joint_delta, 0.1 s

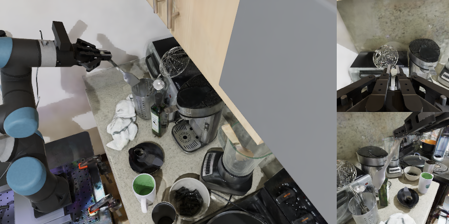R joints -178 -130 130 -154 -86 6, 378 162 477, 90 9 -42, 5 -99 -12, 7. Camera 325 -474 997, 24 54 -81, 92 -40 0

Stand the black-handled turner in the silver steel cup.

R313394476647668416493
